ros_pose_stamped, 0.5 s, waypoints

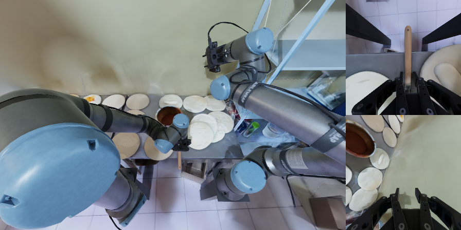R 534 -172 444, 74 34 -57, 52 24 82, 50. L 214 -33 19, -1 0 -100, 2 100 0, 32. Camera -111 1 771, 62 1 -78, 1 -100 -1
right_pose: {position: {x: 0.5338, y: -0.1717, z: 0.4439}, orientation: {x: 0.477, y: 0.748, z: 0.388, w: 0.248}}
right_gripper: {position: 0.0501}
left_pose: {position: {x: 0.2143, y: -0.0334, z: 0.0194}, orientation: {x: -0.008, y: -1.000, z: 0.001, w: 0.003}}
left_gripper: {position: 0.0318}

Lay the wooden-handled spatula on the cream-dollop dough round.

right_pose: {position: {x: 0.5338, y: -0.1718, z: 0.4439}, orientation: {x: 0.477, y: 0.748, z: 0.388, w: 0.248}}
right_gripper: {position: 0.0496}
left_pose: {position: {x: 0.2408, y: -0.0339, z: 0.0152}, orientation: {x: -0.007, y: -1.000, z: 0.001, w: 0.004}}
left_gripper: {position: 0.0315}
